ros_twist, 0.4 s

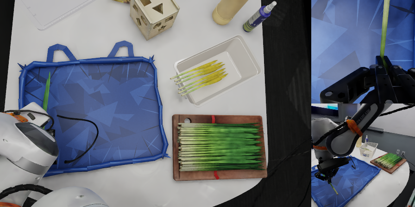R 457 474 86, 1 2 -100, 0 100 2, 6. Camera 435 198 853, 17 -15 -97, -1 -99 15

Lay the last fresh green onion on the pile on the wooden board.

twist: {linear: {x: -0.031, y: -0.248, z: 0.116}, angular: {x: -0.01, y: 0.01, z: -0.94}}
gripper: {position: 0.000}
